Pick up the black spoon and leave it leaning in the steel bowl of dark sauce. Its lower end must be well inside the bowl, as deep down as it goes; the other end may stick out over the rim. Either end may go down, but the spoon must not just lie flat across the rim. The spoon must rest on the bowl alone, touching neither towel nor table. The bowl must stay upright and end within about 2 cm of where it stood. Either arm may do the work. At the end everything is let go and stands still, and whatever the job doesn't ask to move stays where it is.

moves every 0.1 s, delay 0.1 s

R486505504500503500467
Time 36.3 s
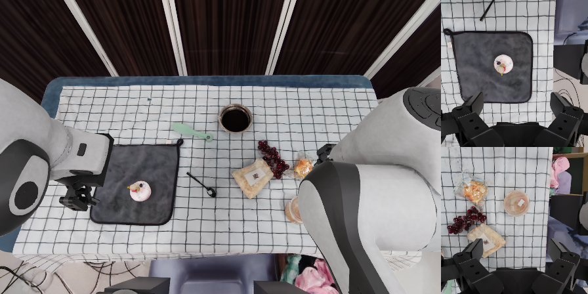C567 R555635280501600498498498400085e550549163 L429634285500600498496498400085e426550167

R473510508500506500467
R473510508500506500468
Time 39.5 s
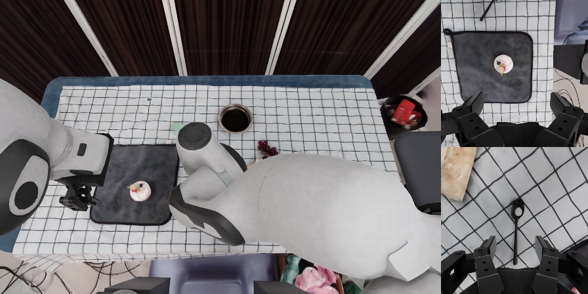C567 R485691301499600500439499421052e539550234 L429634285500600498496498400085e426550167

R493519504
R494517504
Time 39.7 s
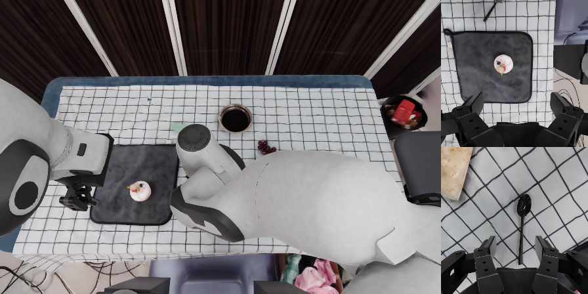C567 R484694301499600500439499421052e539552236 L429634285500600498496498400085e426550167

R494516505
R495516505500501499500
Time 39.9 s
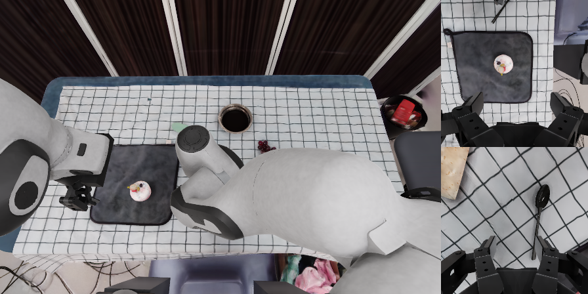C567 R483695301499600499439499421052e538552238 L429634285500600498496498400085e426550167

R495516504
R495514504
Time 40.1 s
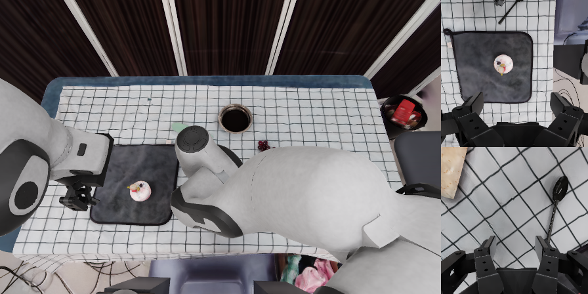C567 R483696301500600499439499421052e538553239 L429634285500600498496498400085e426550167

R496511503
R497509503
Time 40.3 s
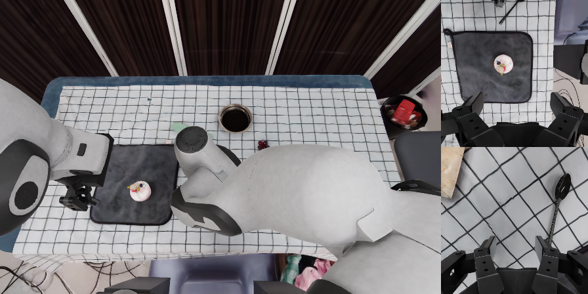C567 R483698301500600499439499421052e538554240 L429634285500600498496498400085e426550167

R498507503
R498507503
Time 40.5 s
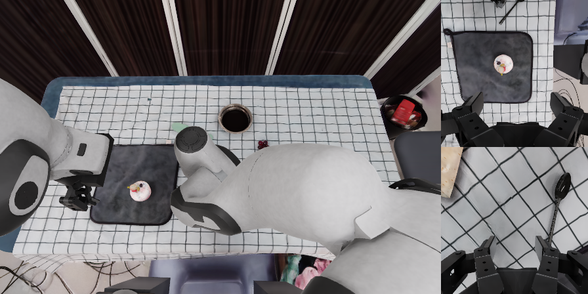C567 R483698301500600499439499421052e538554240 L429634285500600498496498400085e426550167

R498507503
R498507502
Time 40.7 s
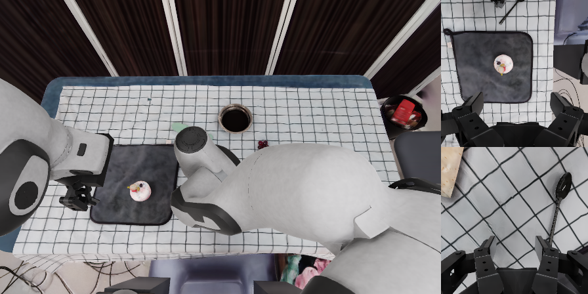C567 R483698301500600499438499421052e537554241 L429634285500600498496498400085e426550167

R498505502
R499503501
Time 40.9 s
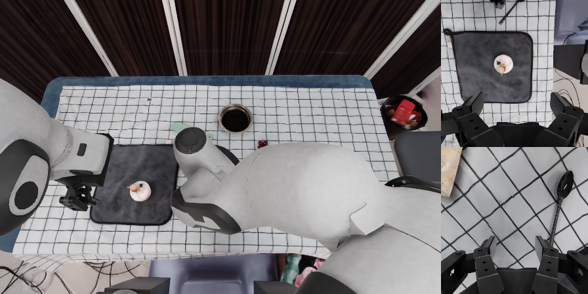C567 R482699302500600499438500421052e537555241 L429634285500600498496498400085e426550167

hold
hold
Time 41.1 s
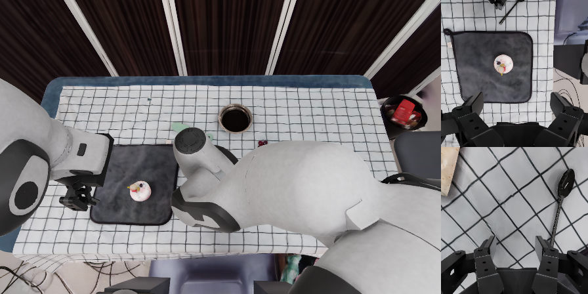C567 R482700302500600499438499421052e537555242 L429634285500600498496498400085e426550167

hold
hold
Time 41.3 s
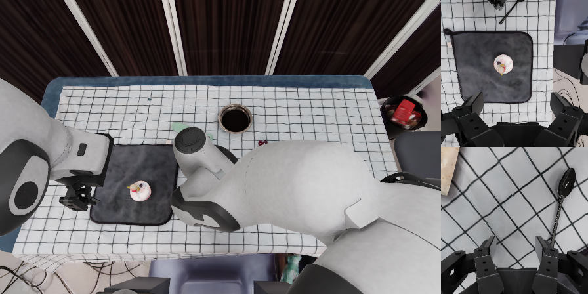C567 R482700302500600499438499421052e537555242 L429634285500600498496498400085e426550167

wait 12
R498499485501503500500
R496499472501505500500
R496499467500505500500
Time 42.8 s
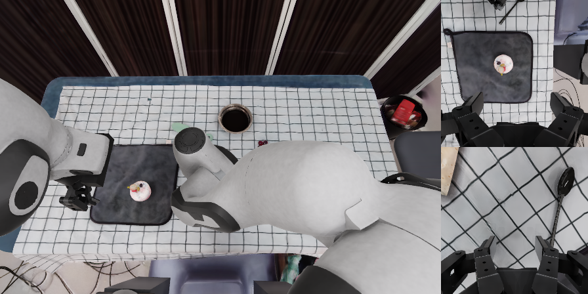C567 R481700301500600500437500422052e537555242 L429634285500600498496498400085e426550167

R497499464500504500500
R498498468500504500500
